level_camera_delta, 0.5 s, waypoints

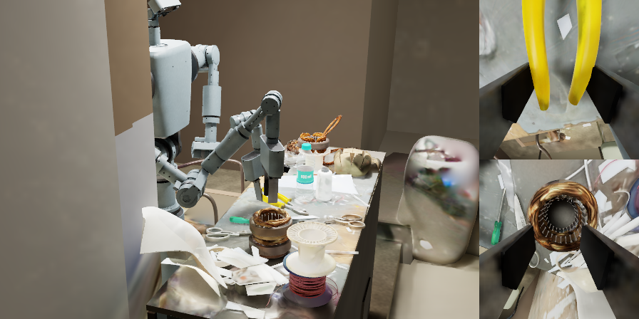R 97 711 1623, -1 100 0, 17 0 -99, 50. L 97 841 1934, 15 99 8, -72 17 -67, 57. Camera 902, 0 34 94, 100 0 0

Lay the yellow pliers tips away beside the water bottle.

R500500500500500500499 L386497528481449505488
